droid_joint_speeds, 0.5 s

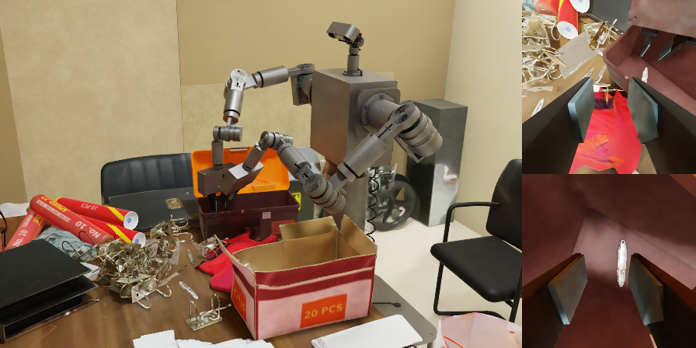R joints -8 98 132 57 111 -49 -50, 441 -165 115, 0 -3 -100, -94 -35 1, 41. L joints -135 -97 165 -90 -26 75 -31, 457 -5 212, 34 -46 -82, -81 -59 0, 33. Camera 942 1680 934, -32 -88 -34, -94 34 0

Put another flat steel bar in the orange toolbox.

[0.37, 0.02, -0.01, -0.07, 0.50, -0.20, -0.31, 0.52, 0.00, 0.00, 0.00, 0.00, 0.00, 0.00, 0.00, 0.61]
